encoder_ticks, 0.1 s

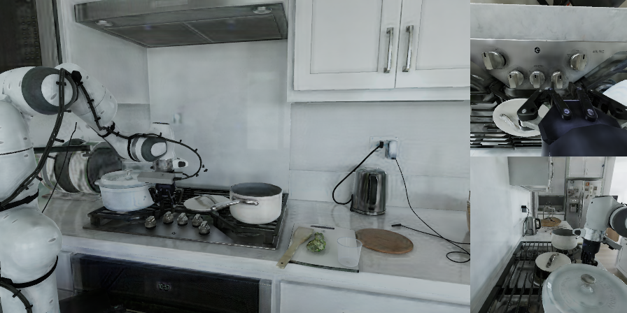R joints 18 -4 11 -133 3 133 -16, 445 260 68, 4 6 -100, -68 73 1, 39. Camera 63 -805 468, 54 82 -17, 83 -55 -1
2254,2000,2178,531,2081,3566,1861,39

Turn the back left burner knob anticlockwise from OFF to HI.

2253,2003,2178,514,2072,3586,1862,39
